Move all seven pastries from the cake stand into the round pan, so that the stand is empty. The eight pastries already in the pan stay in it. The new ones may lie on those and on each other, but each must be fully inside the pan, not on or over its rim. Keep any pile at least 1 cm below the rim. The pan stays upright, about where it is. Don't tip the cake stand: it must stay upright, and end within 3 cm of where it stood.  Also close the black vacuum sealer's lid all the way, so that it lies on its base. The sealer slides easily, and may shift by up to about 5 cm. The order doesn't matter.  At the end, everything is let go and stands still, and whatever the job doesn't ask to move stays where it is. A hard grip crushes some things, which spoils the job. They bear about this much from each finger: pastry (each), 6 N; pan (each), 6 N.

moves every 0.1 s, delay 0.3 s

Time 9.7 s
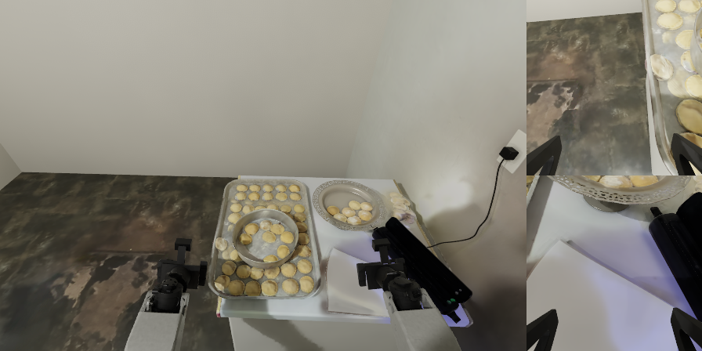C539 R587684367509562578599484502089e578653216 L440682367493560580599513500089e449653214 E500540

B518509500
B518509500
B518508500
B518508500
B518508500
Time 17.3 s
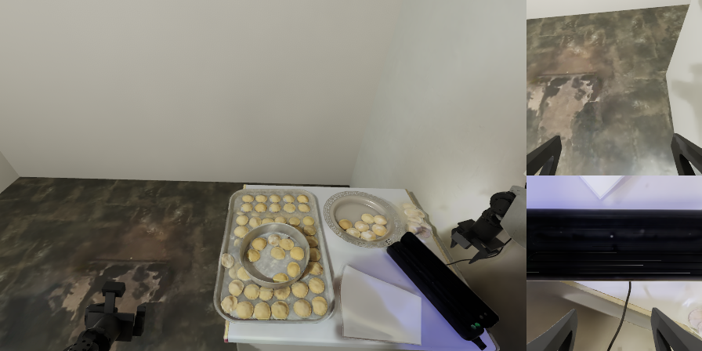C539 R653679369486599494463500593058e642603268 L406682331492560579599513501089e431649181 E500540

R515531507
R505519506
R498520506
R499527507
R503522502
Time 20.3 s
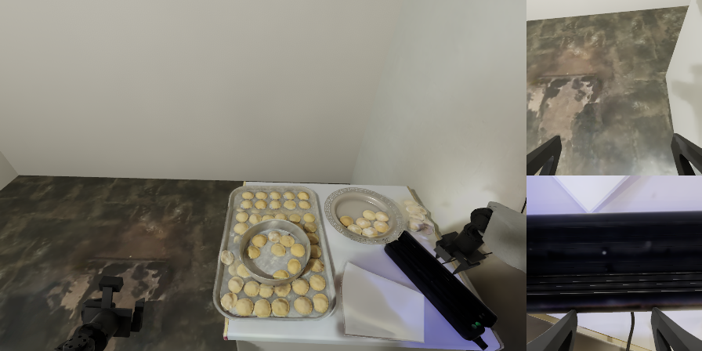C540 R649690364487599495464500593058e644606263 L411675329492560580599513500089e434647179 E500540

R498504498
R499503499 L500502500
R499503499
R499503499
R499503499
R499503499
R499503499
R500503499
R500502499
R500502499
R500502500
R500503500
R500502500
R500502500
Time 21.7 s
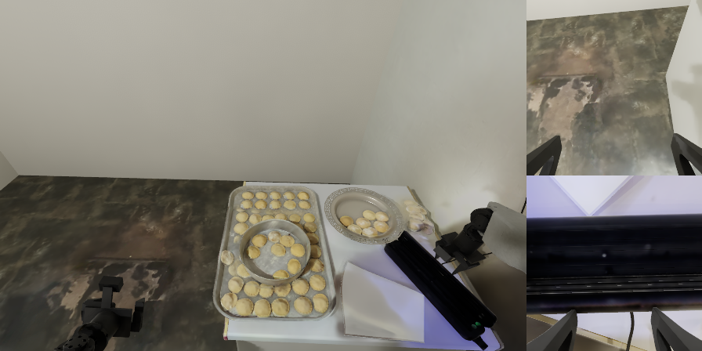C540 R649690364486599495464500593058e644606262 L411676329492560580599513500089e434647179 E500540

R500502500
R500502500
R500502500
R500502500
R500502500
R500502500
R500502500
R497503498
R493504497500498500500
R492505496
R492505495
R494505496
R493506496
R493506496
R494505496
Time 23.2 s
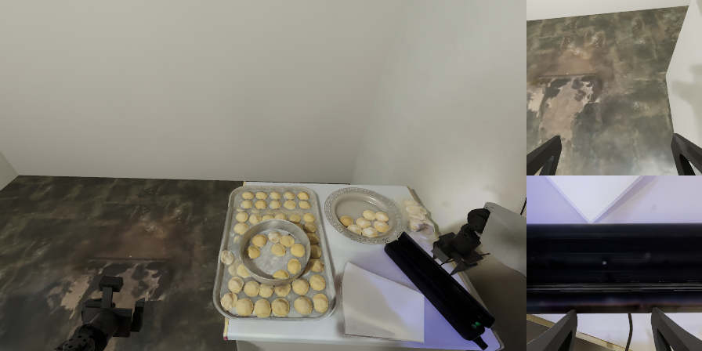C540 R647689363487599495462500593058e644606262 L411676329492560580599513500089e434647179 E500540

R497505497
R502504498
R504502499
R504502499
R505502499
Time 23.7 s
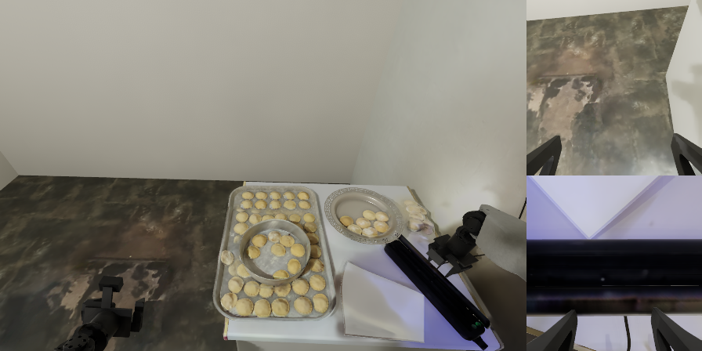C540 R642690362485599494462500592058e644607260 L411676329492560580599513500089e434647179 E500540

R504502499
R504502499
R504502499
R504502499
R503502499
R503503499
R503503499
R504502499
R503502500 L500502500
R503502500
R503503500
R503502499
R503502499
R503502499
R503503500
R503502500
R503502500
R504502499
R503502500
R503502500
R501503498
R499503496
R498503496
R497504496
R497503496
R499501498
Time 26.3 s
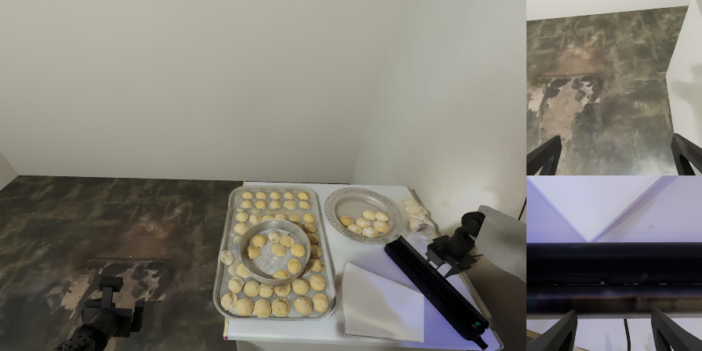C540 R641691361485599495462499592058e645607260 L411675329492560580599513500089e434647179 E500540

R498500501 L500502500
R497499503
R497499503
R496500502
R496501501
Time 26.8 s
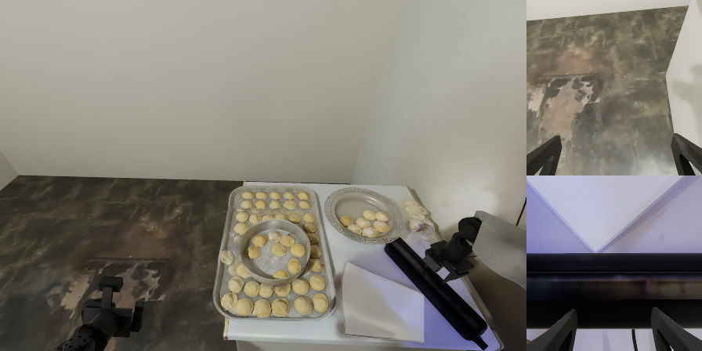C540 R640694359486599493462501593058e645608258 L411675329492560580599513500089e434647179 E500540

R497500502
R497501502
R497502502
R498501503
R496502503
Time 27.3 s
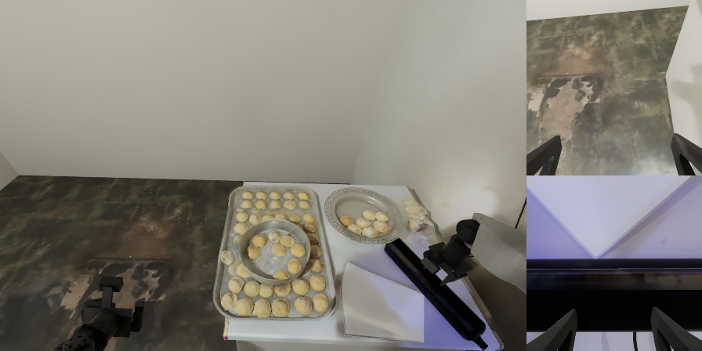C540 R639695358486599493462501593058e645609258 L411675329492560580599513500089e434647179 E500540

R496502504
R497502503
R498502502
R498503502
R498505502
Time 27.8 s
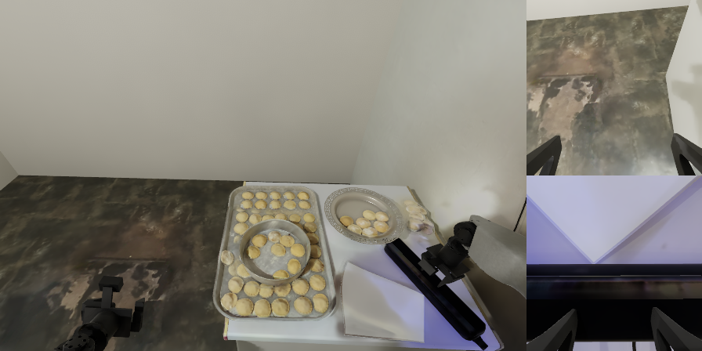C540 R638697358486599494462501593058e644610258 L411675329492560580599513500089e434647179 E500540

R498506502
R498508502
R500500500
R500500500500500500500
hold
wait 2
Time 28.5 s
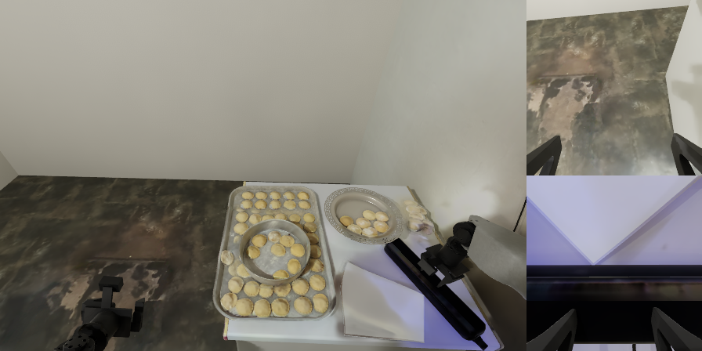C540 R638697358486599494462501593059e644610258 L411675329492560580599513500089e434647179 E500540

R500495500
R500488500
R499474501
R499461505
R498455510502503500500
R495453514502506500500
R484458519502507500500
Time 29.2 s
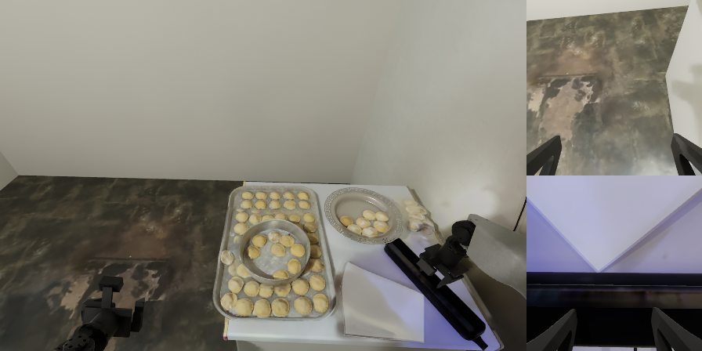C540 R635694356486599491461503592059e645609257 L411675329492560580599513500089e434647179 E500540

R477463522502507500500
R463469529502508501500
R452473535502510501500
R446476539502511501500
R446478539502511501500
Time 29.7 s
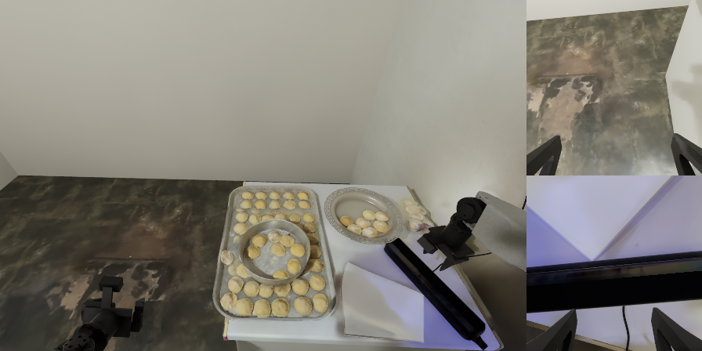C540 R631676361487599493473503596059e647605259 L411675329492560580599513500089e434647179 E500540

R454481535502509501500
R460482530502508501500e480496527
R468484525502506501500e485494523
R474483524502505501500
R482484521502504501500
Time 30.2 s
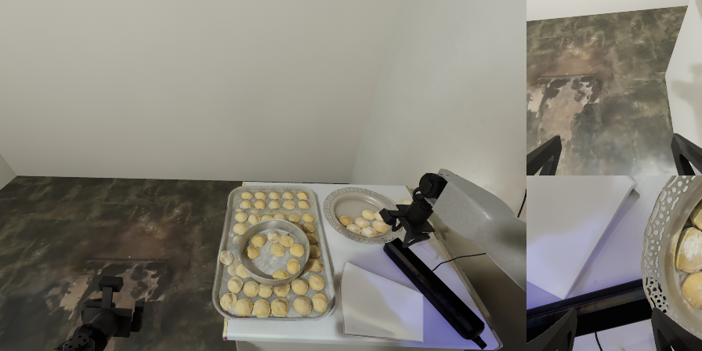C540 R607669376485599496491502600059e636607271 L411675329492560580599513500089e434647179 E500540

R485488517501503500500
R490491511
R492493507e500494507
R497494504e503494504
R501492505
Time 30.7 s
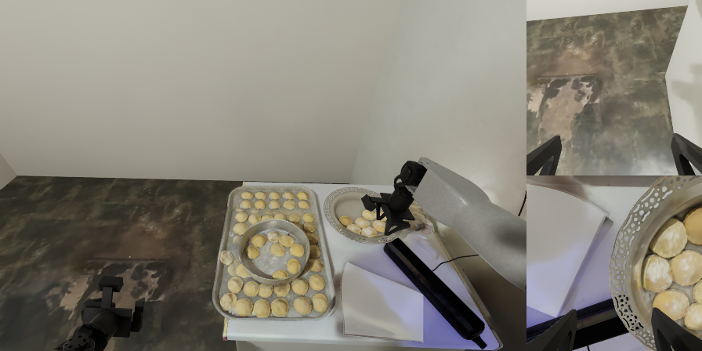C540 R598665383485599498499501600059e630606278 L411675329492560580599513500089e434647179 E500540

R505491506
R504493505
R503494504
R502496503
R501498502
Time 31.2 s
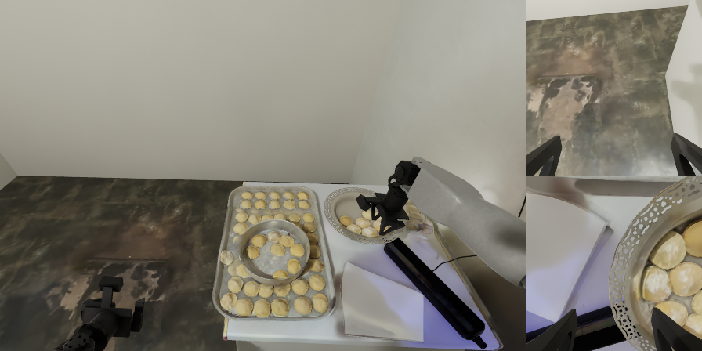C540 R594665383485599497498503600059e629605280 L411675329492560580599513500089e434647179 E500540

hold
hold
hold
hold
hold
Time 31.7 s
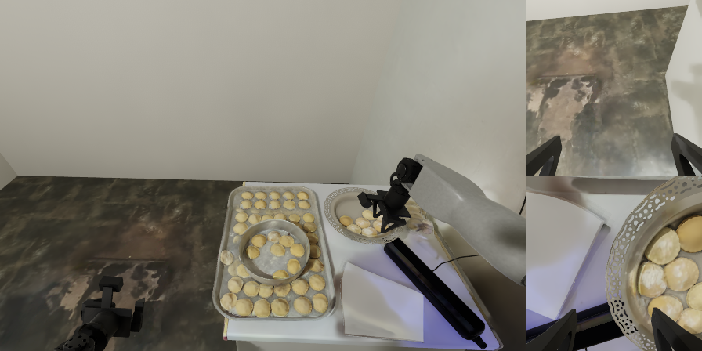C540 R595664384485599498498502600059e629604281 L411675329492560580599513500089e434647179 E500540

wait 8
R500502500
hold
hold
hold
hold
B506500500
B510500500
B515500500
B518500500
B519500500
B519500500
B519500500
B519500500
B519499500
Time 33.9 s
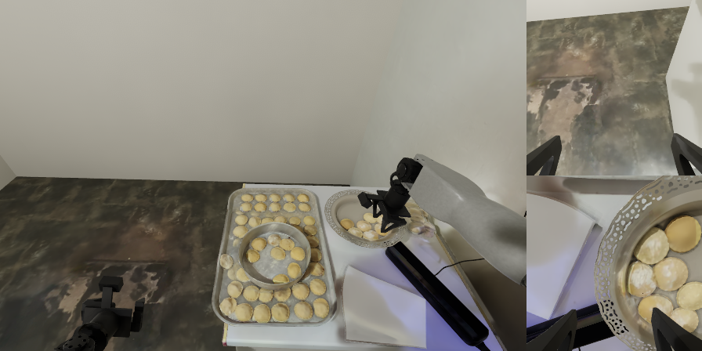C539 R592659388485599498498502600059e626600284 L408671333492560580599513501089e431643182 E500540

B520499500
B520499500
B520499500
B519499500
B519499500
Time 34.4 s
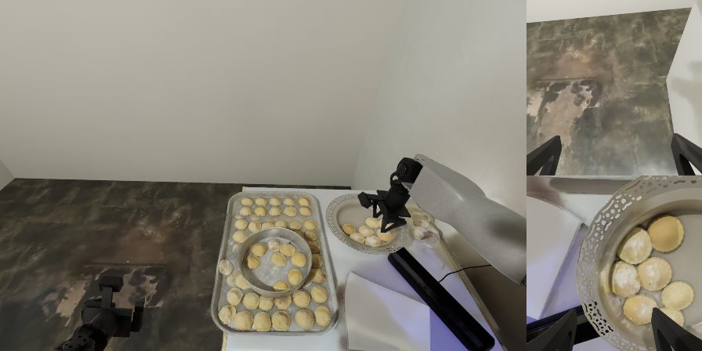C540 R592663385485599498499502600059e625604280 L407675331493560580599513499089e429647180 E500540

B519499500
B519499500
B519499500
B519498500
B519498500
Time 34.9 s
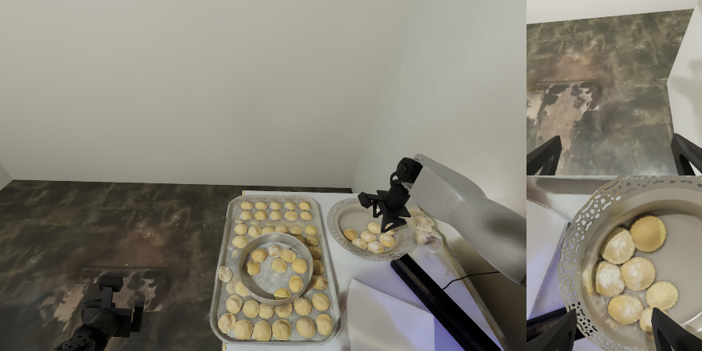C538 R597659388485599498500502600059e629600283 L412671336493560580599513498089e432643185 E500540

B519498500
B520498500
B520499500
B520499500
B519499500
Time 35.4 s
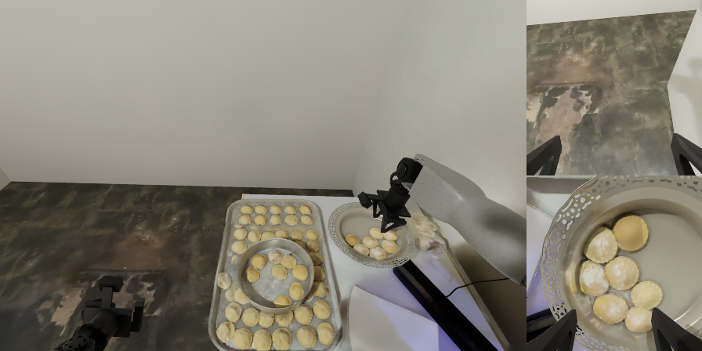C539 R594662387485599498500502600059e627603282 L409674334493560580599513499089e430646183 E500540

B519499500
B519499500
B519498500
B514498500
B510498500
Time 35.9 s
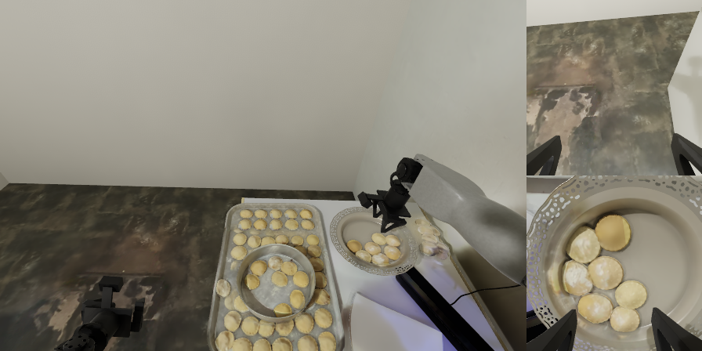C540 R595664386485599498499502600059e628605282 L411676333493560580599513499089e432648182 E500540

B505499500
hold
R500502499
hold
R500502500 E472616
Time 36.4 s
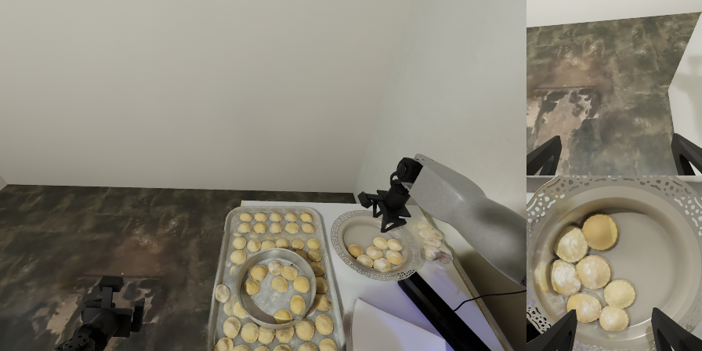C539 R595663386485599498498502600059e629603282 L411675331492560580599513500089e434647180 E500540

E472616
E484576
R501502500 E499517
R501502500
hold
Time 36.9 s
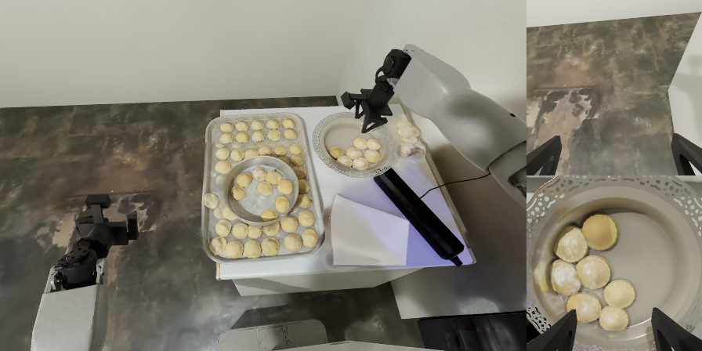C559 R581658392485599497489502599059e625598292 L403670320485560579599513509089e440642172 E494560

R496505498500504501500
R493509496500507502500
R488513494500513503500
R486520490499517503500
R483524488500522505500
R481524487500525506500
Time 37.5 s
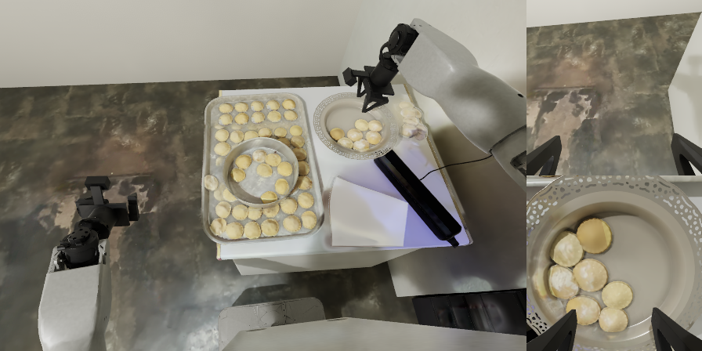C563 R580656393483599500498500600059e625598290 L403669320485560579599513509089e440641172 E494563

R481525486500523506500
R482526486501521506500
R483529488501515505500
R485532487500510504500
R489531491499504503500
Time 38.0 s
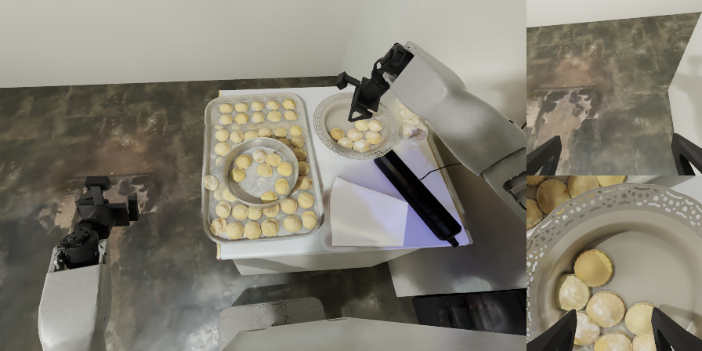C563 R574664390477597510537499593059e625607283 L403669320485560579599513509089e440641172 E494563

R492528493
R498520497
R499511500
R499505501
R499503500
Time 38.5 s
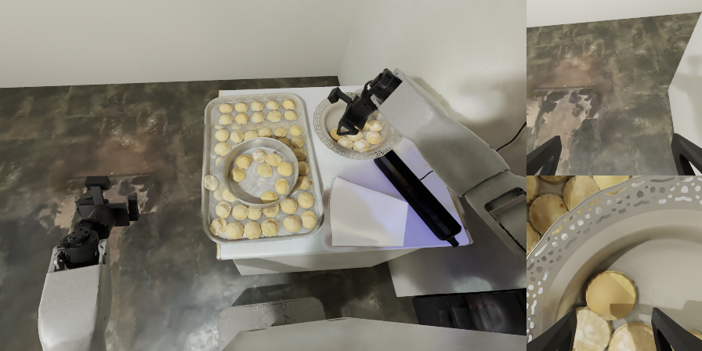C563 R570676386474596513548501588059e621616277 L403669320485560579599513509089e440641172 E494563

R499503500
R499503500
R499502500
R499502500
R499502500
R499502500
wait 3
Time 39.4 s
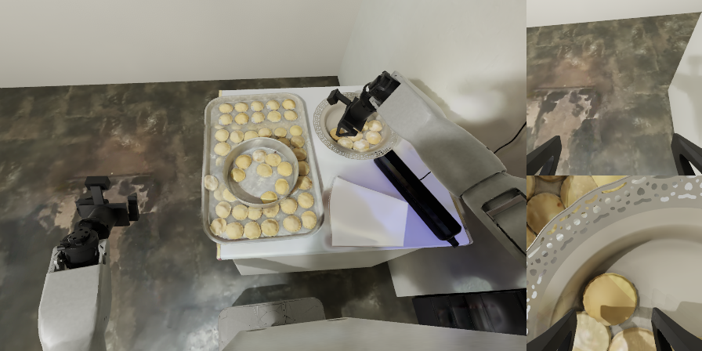C563 R569678386473595513548501588059e620617277 L403669320485560579599513509089e440641172 E494563

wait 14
R499502500
R498503500
R498506499
R497508499
R498508499
R499509499
R499510499
R499510499
R499510499
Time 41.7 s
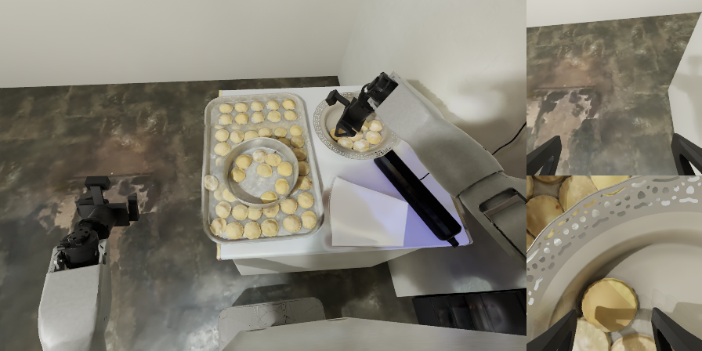C563 R569679386473595514548501588059e619617277 L403669320485560579599513509089e440641172 E494563

R499510498
R499508498e493508497
R499506498e493508497
R497507498
R497507497
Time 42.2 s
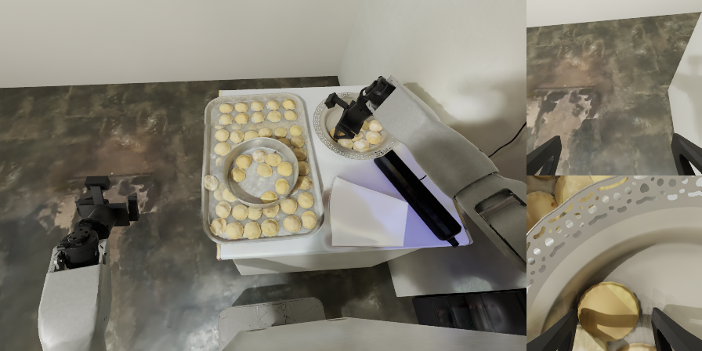C563 R569682386473595514548501588059e618618277 L403669320485560579599513509089e440641172 E494563

R499506498
R500506498
R500506498
R499506498
R499506498
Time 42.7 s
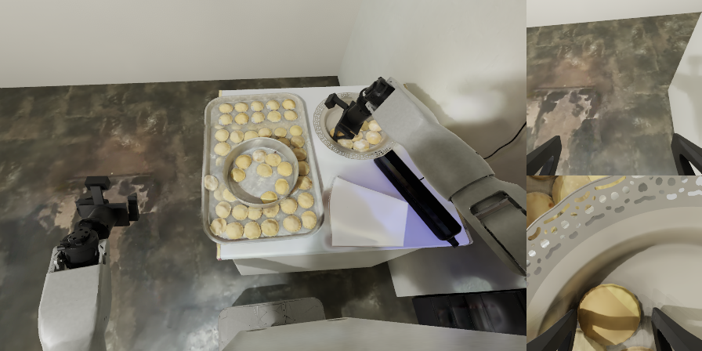C563 R569683387473595514549501587059e616620276 L403669320485560579599513509089e440641172 E494563

R499506499
R499506499
R499506499
R500500500
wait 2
R500503499
R500502499
R500500499
R500500499500500500495
R499501499500500501495
R500501500500500501495
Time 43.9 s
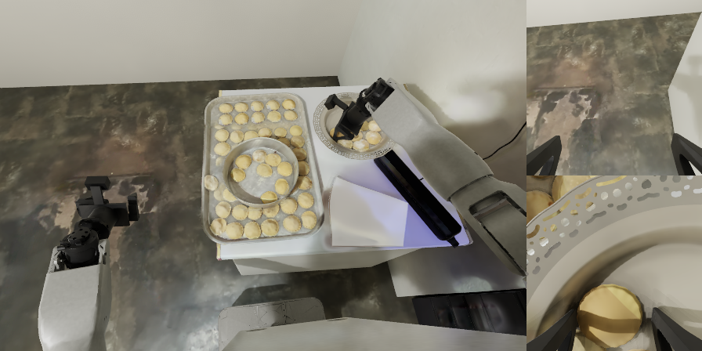C563 R569684387473595514549501587059e615620276 L403669320485560579599513509089e440641172 E494563

R500501500500500500495
R499501500500500500495
R500501500500500500495
R500501501500500500495
R500501500500500500495
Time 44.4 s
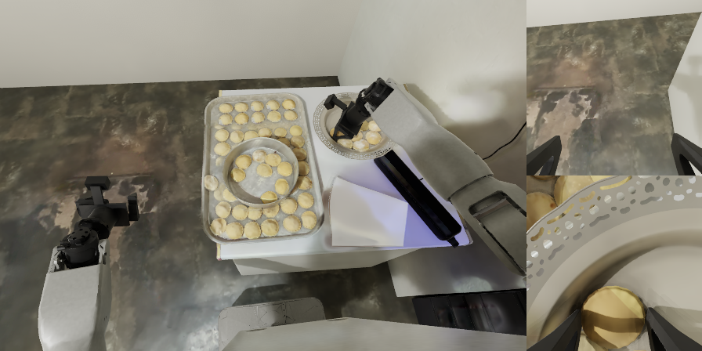C563 R568684386473595514548501588050e615620276 L403669320485560579599513509089e440641172 E494563

R500501500500500500495
R500502500500500500495
R500502500500500500495
R500496500500500500509
R500491500
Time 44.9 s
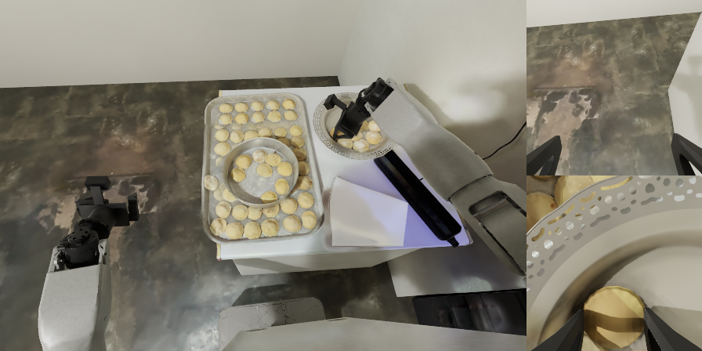C563 R568684386473595514548501588046e616620276 L403669320485560579599513509089e440641172 E494563

R501483501
R502479501
R503485502
R503493503
R502500501
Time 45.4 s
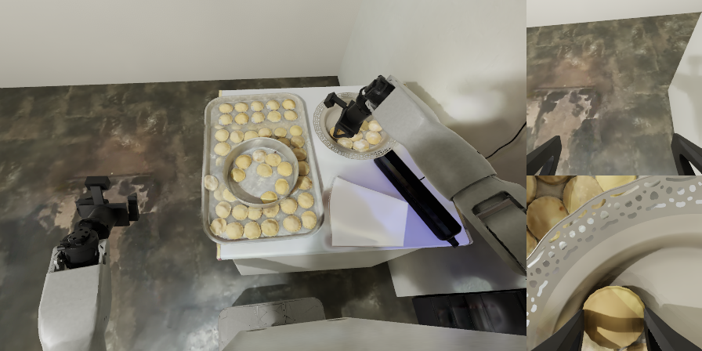C563 R567680385472595513548502588046e617619276 L403669320485560579599513509089e440641172 E494563

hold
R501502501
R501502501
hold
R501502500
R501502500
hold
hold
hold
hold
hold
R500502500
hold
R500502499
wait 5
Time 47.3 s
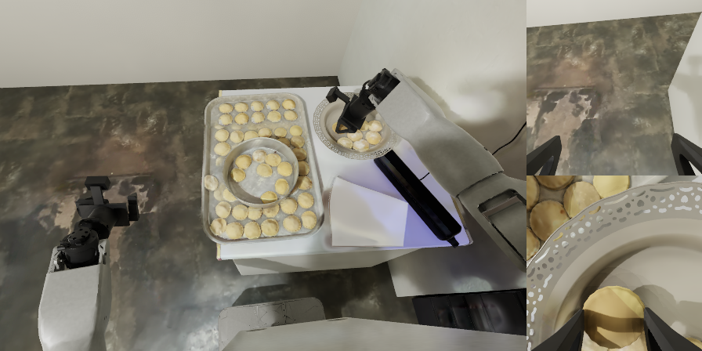C563 R568676386473595514548501588046e618618277 L403669320485560579599513509089e440641172 E494563

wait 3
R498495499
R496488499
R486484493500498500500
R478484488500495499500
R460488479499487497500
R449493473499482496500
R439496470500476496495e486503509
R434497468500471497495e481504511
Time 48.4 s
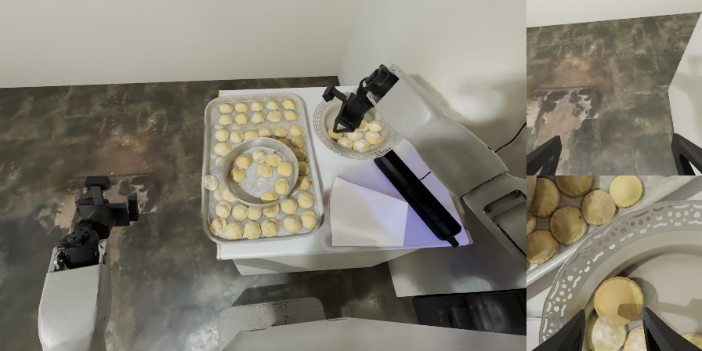C563 R564671383473596512546502589046e620617276 L403669320485560579599513509089e440641172 E494563

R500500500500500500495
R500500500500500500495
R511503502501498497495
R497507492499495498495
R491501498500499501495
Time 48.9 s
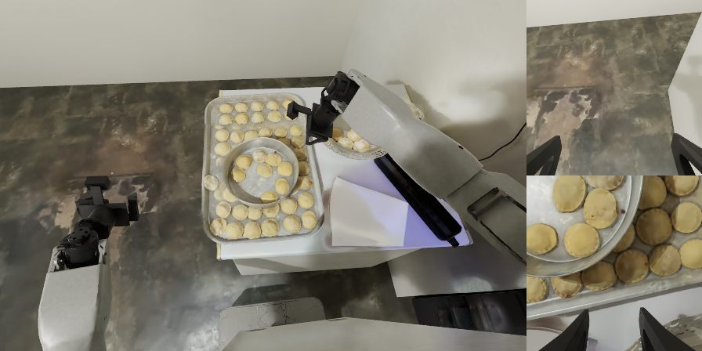C563 R542669371475597503519502598038e615617280 L403669320484560579599513510089e440641172 E494563

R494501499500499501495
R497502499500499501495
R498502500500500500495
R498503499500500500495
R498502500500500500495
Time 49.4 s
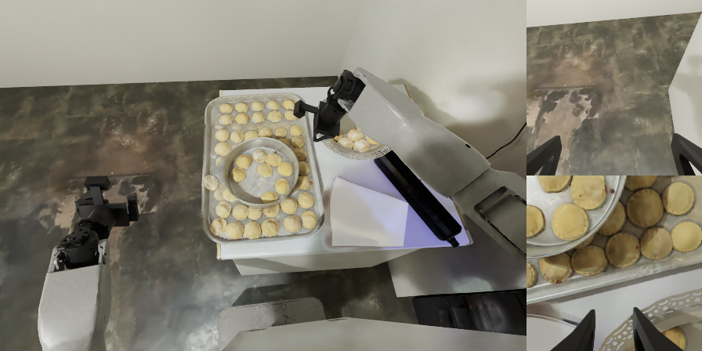C563 R545669371478598503517501599029e617616280 L403669320485560579599513509089e440641172 E494563

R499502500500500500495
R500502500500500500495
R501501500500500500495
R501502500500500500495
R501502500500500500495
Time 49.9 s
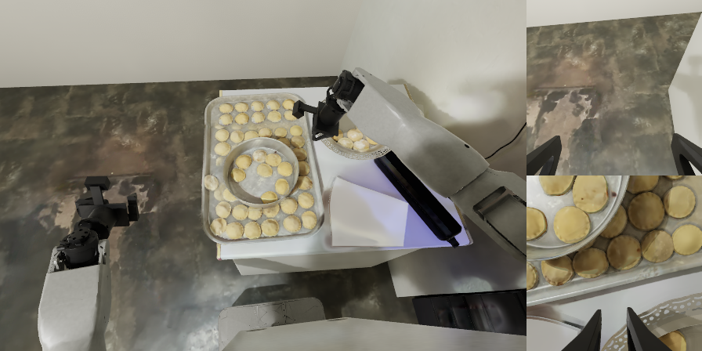C563 R544669371478597503516501599020e617616280 L403669320485560579599513509089e440641172 E494563

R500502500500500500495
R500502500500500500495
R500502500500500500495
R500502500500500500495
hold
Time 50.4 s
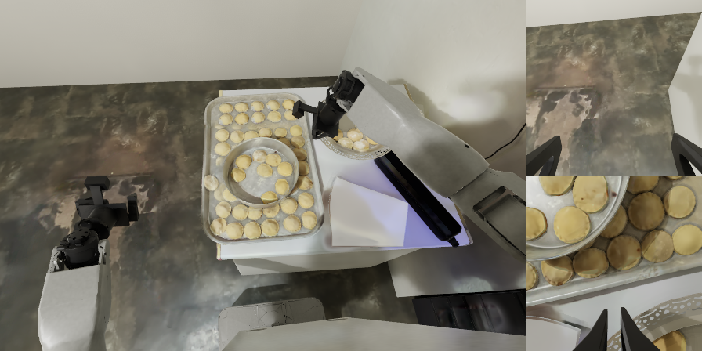C563 R544669371478597503516501599009e617616280 L403669320485560579599513509089e440641172 E494563

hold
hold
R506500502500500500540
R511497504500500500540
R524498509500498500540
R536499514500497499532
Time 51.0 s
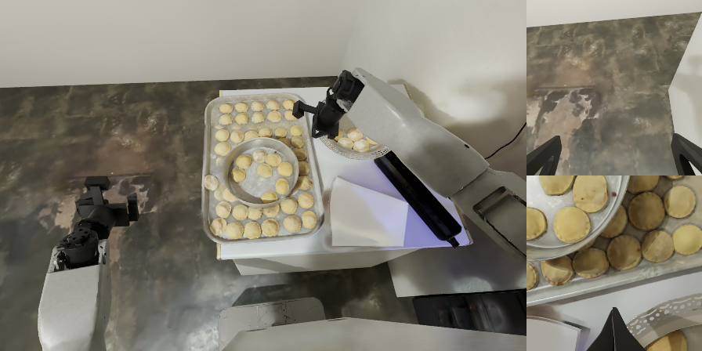C563 R544669371478597503516501599005e617616280 L403669320485560579599513509089e440641172 E494563

R540501515500486496520
R534499514501474495508
R526495514502467494500
R522495514503466494500
R520496512503465494500
